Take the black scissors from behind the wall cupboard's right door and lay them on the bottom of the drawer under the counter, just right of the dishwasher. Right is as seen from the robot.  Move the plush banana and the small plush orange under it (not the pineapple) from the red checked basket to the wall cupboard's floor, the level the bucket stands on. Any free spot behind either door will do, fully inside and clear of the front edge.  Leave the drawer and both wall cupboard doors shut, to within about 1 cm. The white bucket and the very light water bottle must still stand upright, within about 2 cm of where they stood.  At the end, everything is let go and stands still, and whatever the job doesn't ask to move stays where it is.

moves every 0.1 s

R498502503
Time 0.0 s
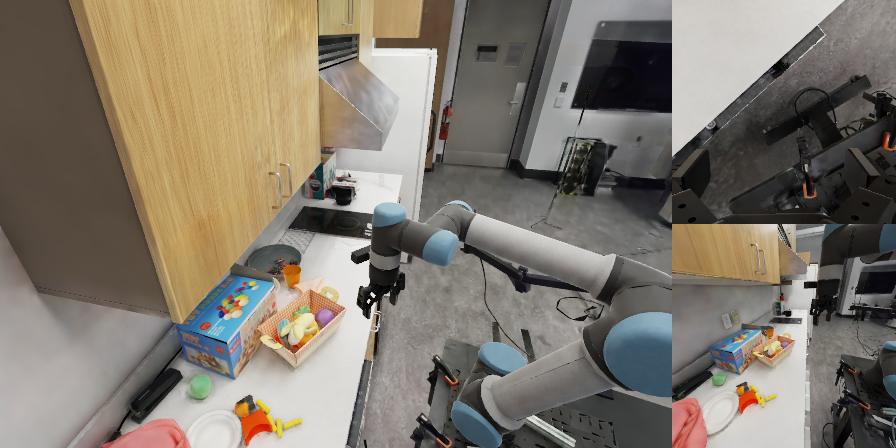C530 R529667421499600499582501557085

R494508511500502501500
R488516523500505502500
R483527536499509503500
R481536548499511503500
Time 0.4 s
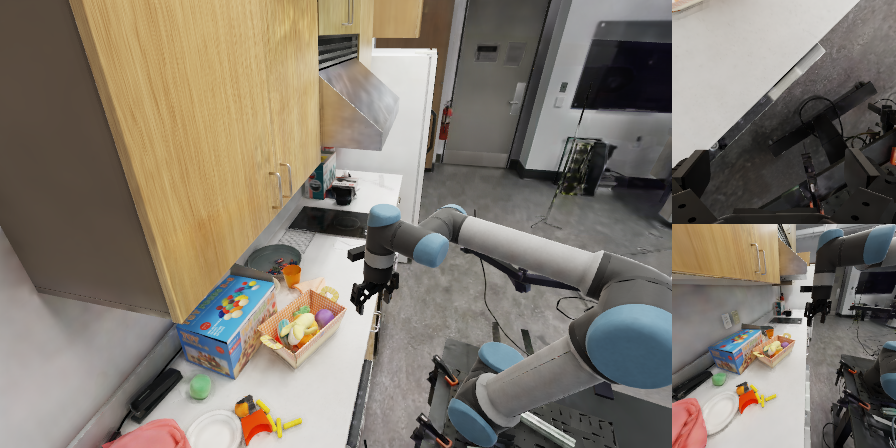C530 R525673431496600500586504552085

R482545558499513504500
R485552566500514505500
R491558572500516505500
R499563576500517506500
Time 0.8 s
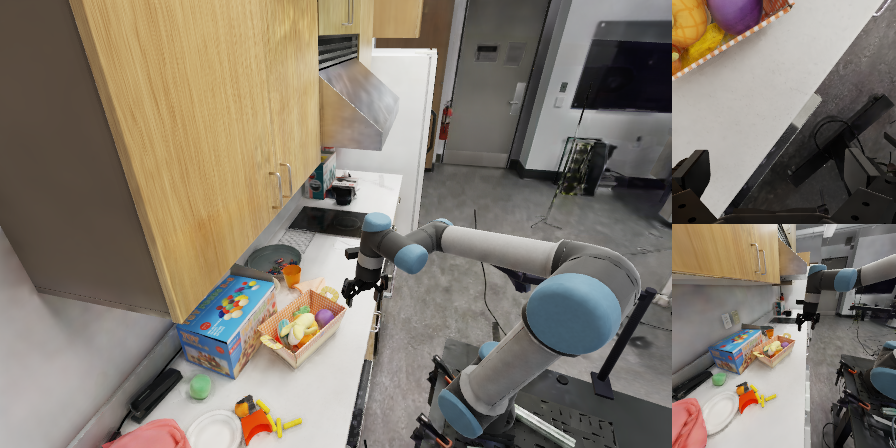C530 R520691455489599502593509536085

R509566577500518506500
R519568574500519507500
R527568570501519506500
R535567563501519506500
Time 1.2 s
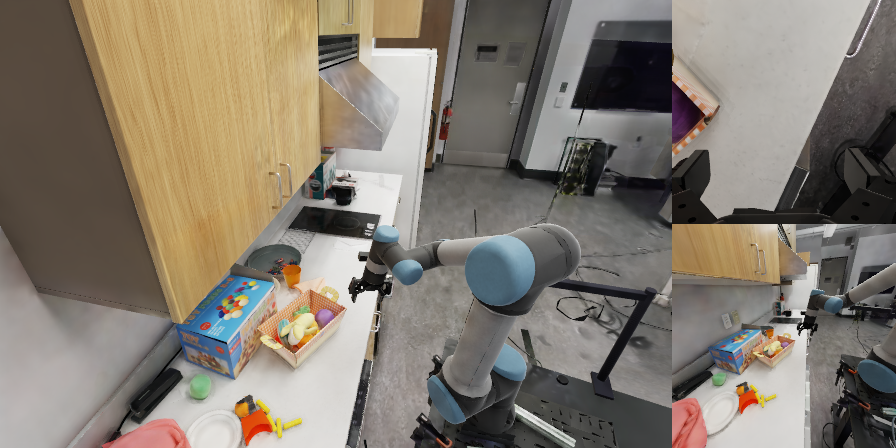C530 R527714482482598507598517514085

R540563556502518506500
R545559547501518506500
R545553538502517505500
R545547529502516504500
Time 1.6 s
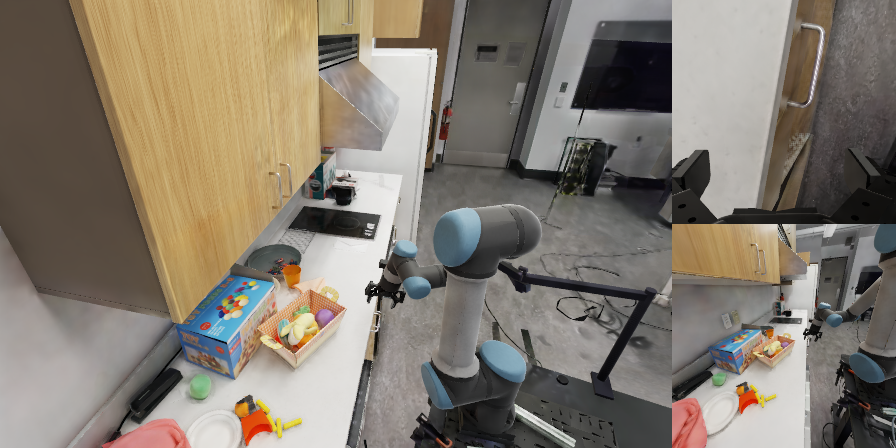C530 R542734499477596515597524493085

R541540521502514504500
R537533515501512504500
R530526510501509503500
R523519505501507502500
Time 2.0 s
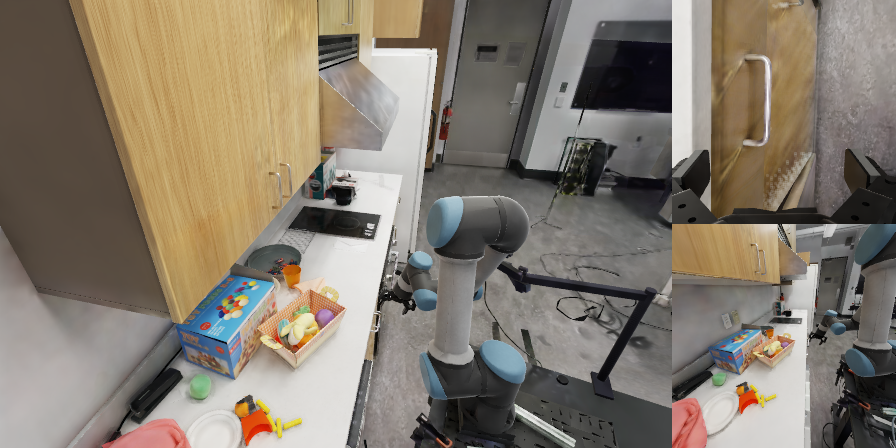C530 R555745505476595521594528480085

R514512502501504501500
R507507499
R502503498
R501502497
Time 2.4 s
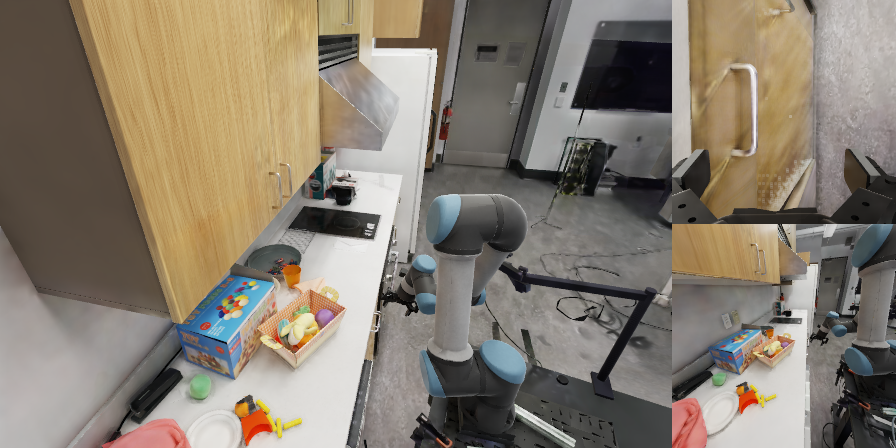C530 R558747506476594523593529478085

R500502497
R500502497
R500502497
R500501498
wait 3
R499506500
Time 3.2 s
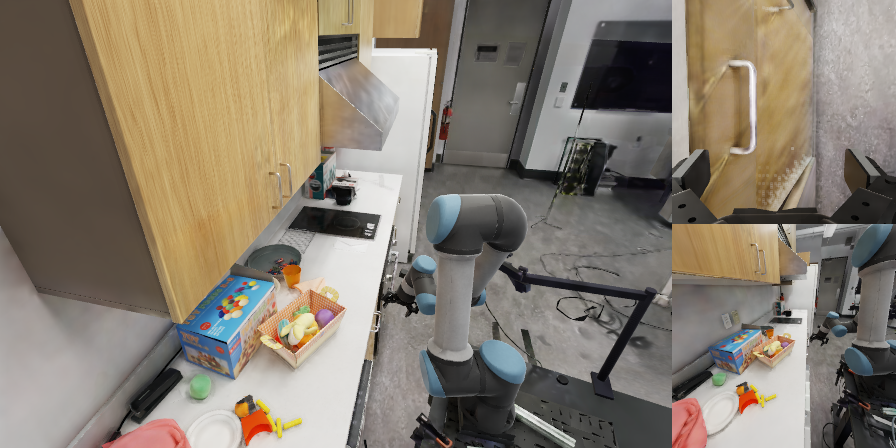C530 R557747505476594522593529478085

R498512501
R497516501500500501500
R496516501
R496514501
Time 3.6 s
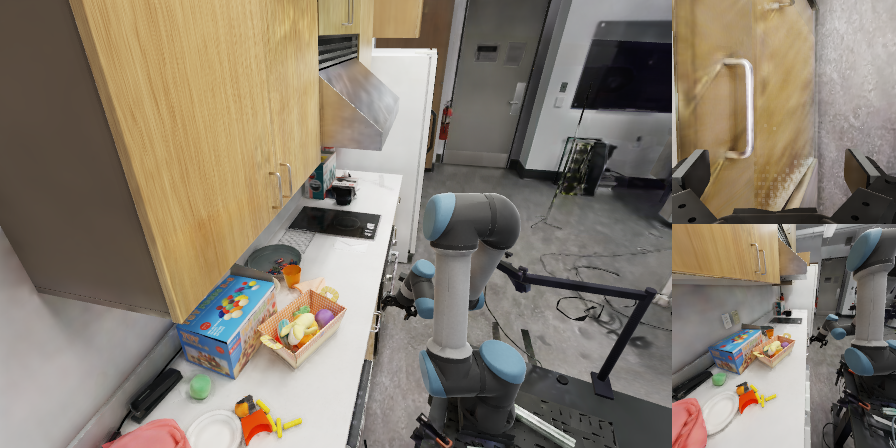C530 R557753505475594522593530478085

R496515501500500501500
R496515502
R496516502
R496516502500500501500
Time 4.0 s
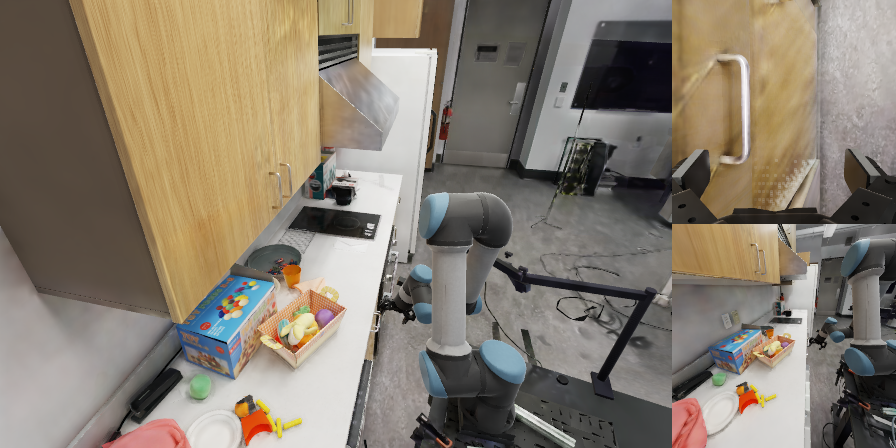C530 R555758506474594522592531478085

R496516502
R495516502
R496516503501500501500
R496513502
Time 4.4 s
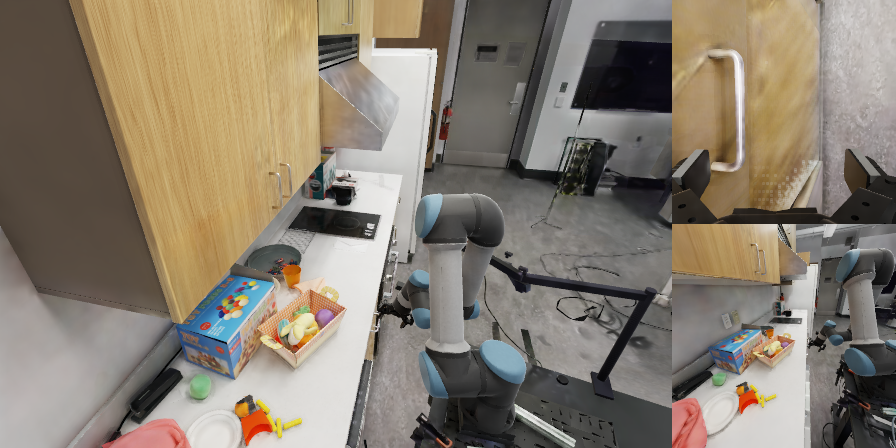C530 R554764506473594522592532478085

R496513502
R496513502
R495516503500500501500
R495516503
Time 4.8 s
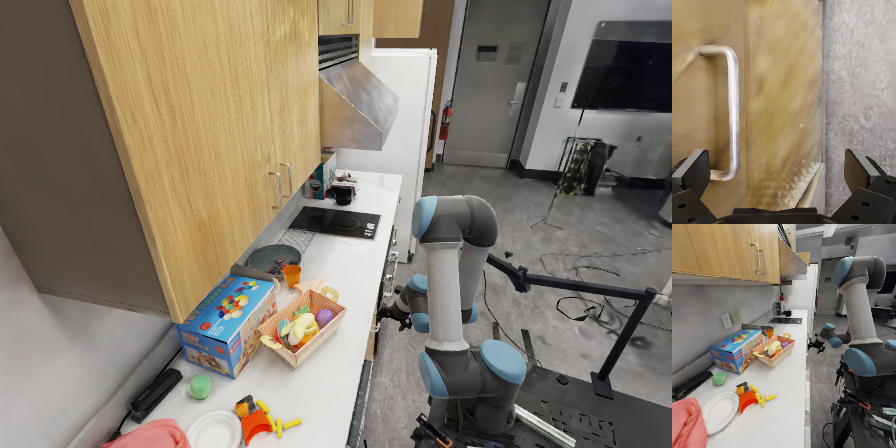C530 R553769506472593522592533478085

R495516502
R495516502501500501500
R495516502
R496511502
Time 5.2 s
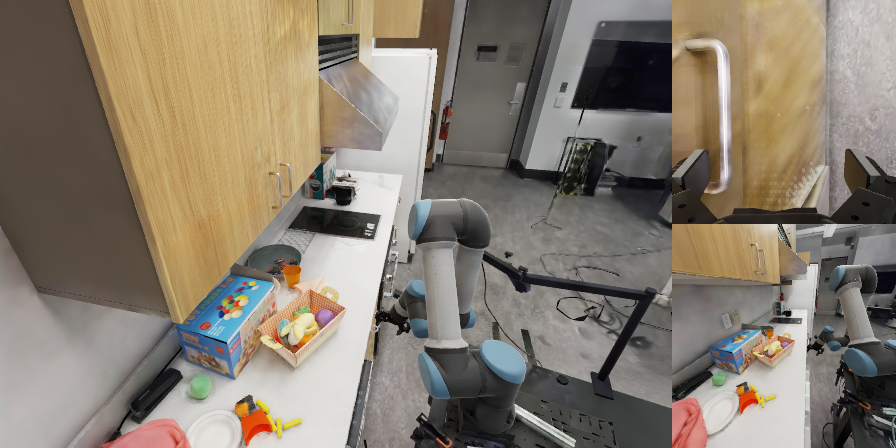C530 R551775507471593523591534478085

R496511502
R495512502500500501500
R494516502
R494514502
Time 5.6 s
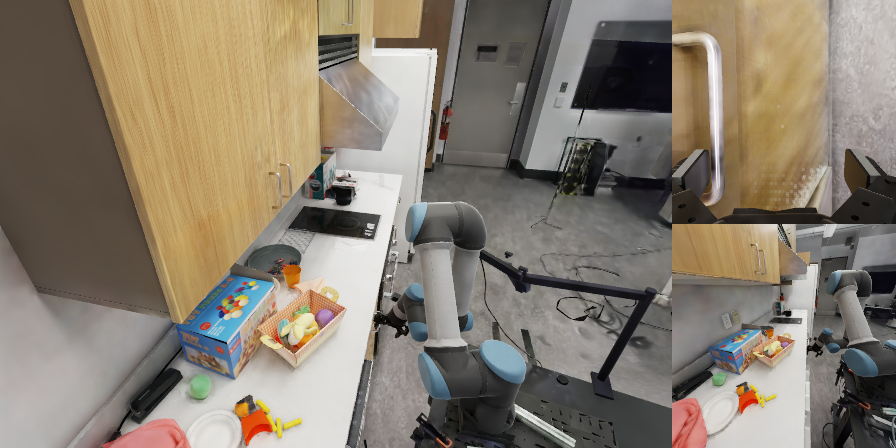C530 R550779507470593523591535478085

R496508501
R498503501
R505500499
R511499499500500498500
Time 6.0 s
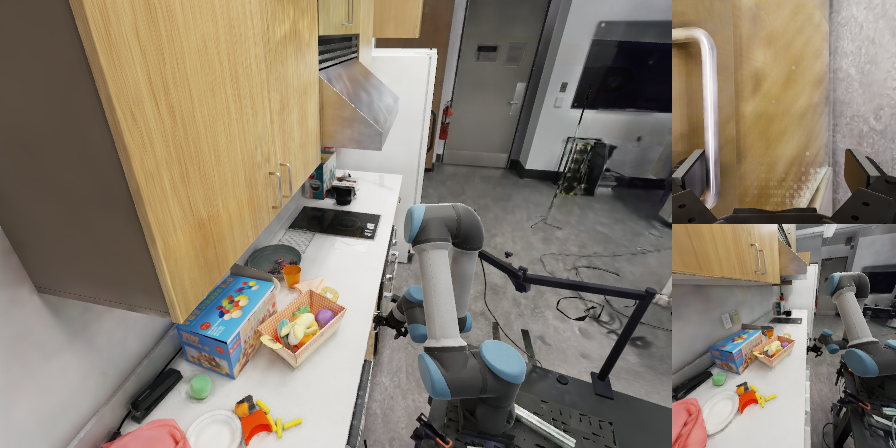C530 R550780507470593523591535478085

R516499497500500496500
R512499498500500496500
R513499498500500496500
R514498498499500497500
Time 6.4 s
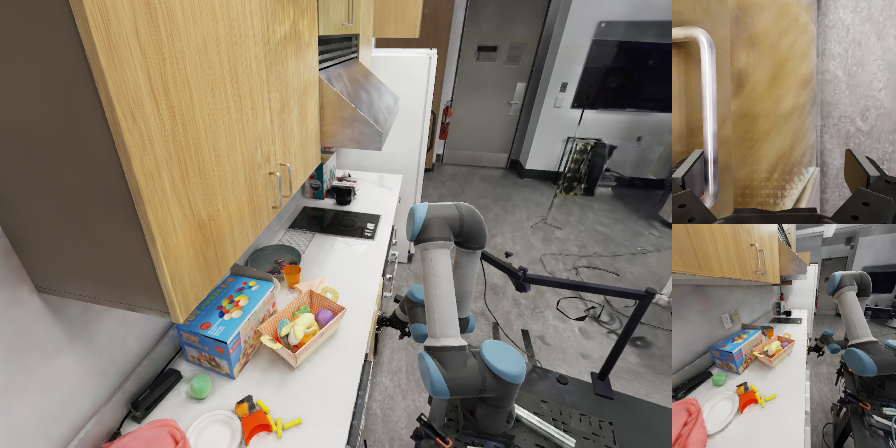C530 R554780506473594522592532478085

R518498497499500496500
R518498497499500496500
R518498497500500495500
R518498496499500495500
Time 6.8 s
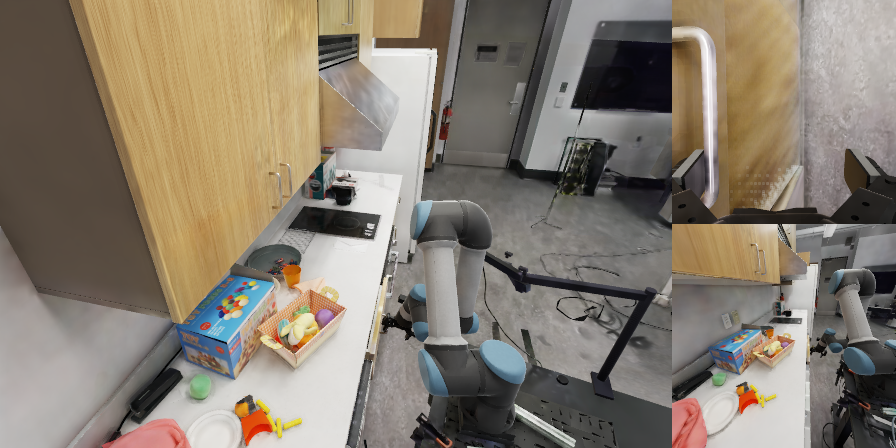C530 R560780505478595521594527477085

R513499498500500497500
R506484499500500500500
R502469500501500503500
R499451498501500506500
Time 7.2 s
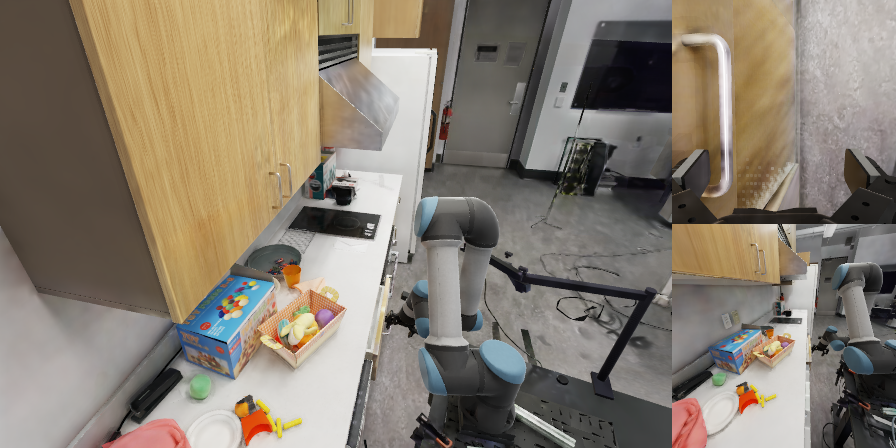C530 R563773504478595521594527477085

R498447497502500508500
R494452496502500506500
R493461497502500504500
R489479498
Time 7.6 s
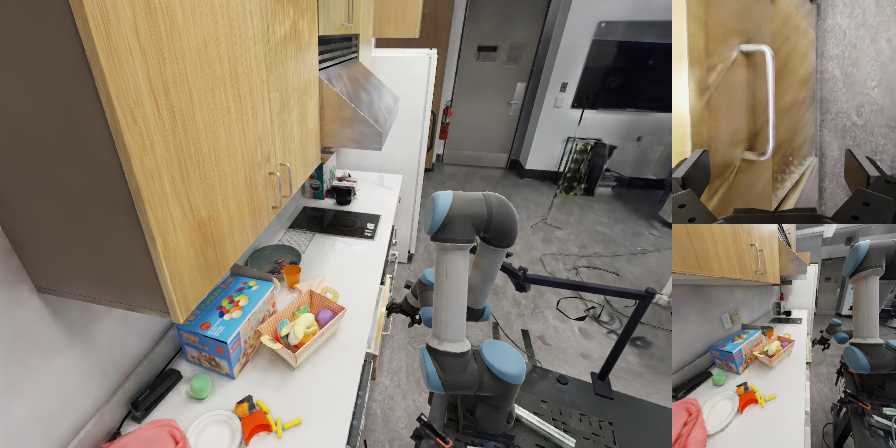C530 R561757502471593523591534478085

R486490499501500503500
R482500499501500503500
R482500499501500504500
R482500499501500503500
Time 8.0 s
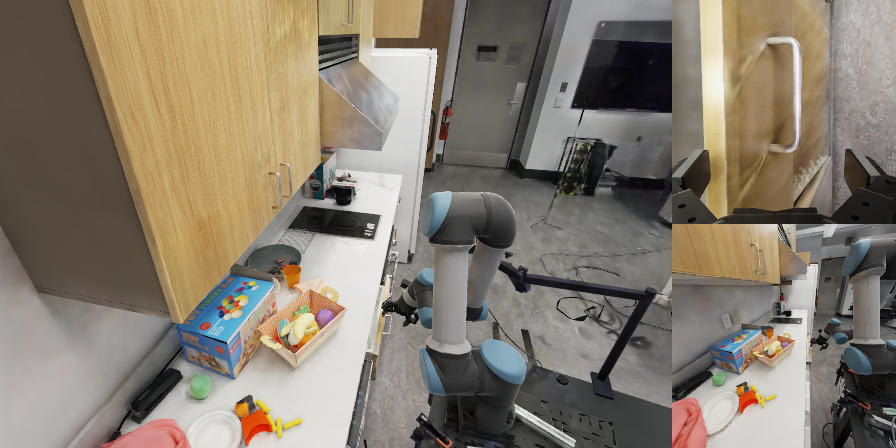C530 R555756502468592524590538478085

R487500500
R489504501501500503500
R489508501501500504500
R487512500501500506500
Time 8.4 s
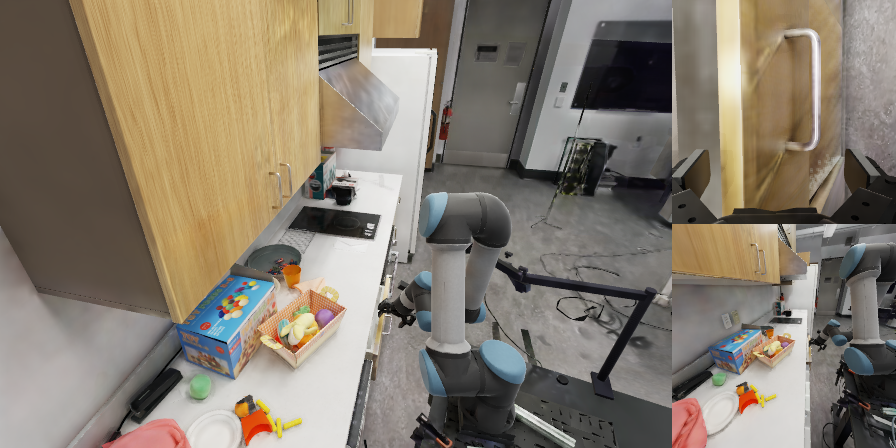C530 R551758502464590525588542478085

R491508500501500504500
R495509500501499503500
R497511500501500502500
R496516500500500503500
